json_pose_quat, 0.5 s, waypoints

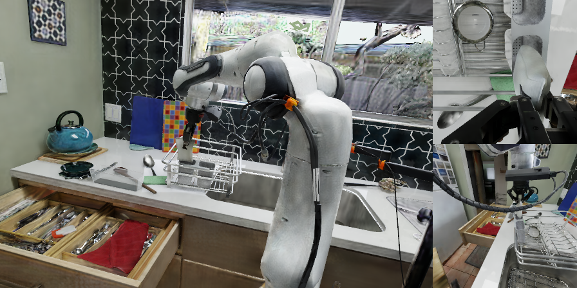R 572 -220 201, 19 3 -98, -54 84 -8, 17. Camera -118 477 500, 59 -76 -28, -77 -63 10
{"arm": {"position": [0.572, -0.220, 0.201], "rotation": [0.098, -0.282, 0.955, -0.011], "gripper": 0.017}}

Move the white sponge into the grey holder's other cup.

{"arm": {"position": [0.567, -0.223, 0.171], "rotation": [0.099, -0.279, 0.955, -0.007], "gripper": 0.000}}
